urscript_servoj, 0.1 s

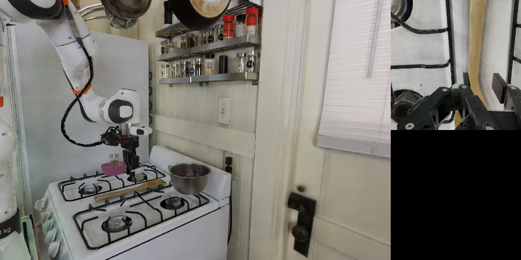R joints 15 4 8 -144 -1 147 28, 430 184 112, 0 0 -100, 8 100 0, 34. Camera 68 -656 451, 64 75 -17, 76 -64 2
servoj([0.2565, 0.0714, 0.1459, -2.5083, -0.0147, 2.5735, 0.4820])
rq_move(155)

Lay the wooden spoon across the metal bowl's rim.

servoj([0.2574, 0.1079, 0.1434, -2.5100, -0.0272, 2.6114, 0.4915])
rq_move(156)
